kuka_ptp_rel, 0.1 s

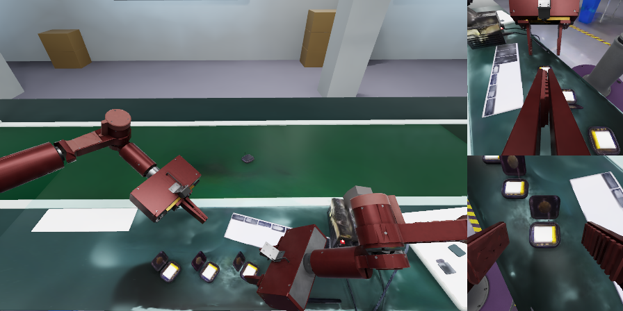R joints 28 62 -15 -113 58 43 41, 508 -54 66, 33 55 -77, 86 -52 0, 69. L joints -21 68 -1 -60 -147 82 92, 590 87 140, -46 -76 -47, -85 52 -1, 0. Base. Camera 255 0 612, 78 1 -63, 1 -100 0

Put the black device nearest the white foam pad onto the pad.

R: PTP_REL {A1 0.18, A2 0.56, A3 -0.48, A4 0.34, A5 -0.15, A6 -0.26, A7 0.87}
R: GRIP(69.1)
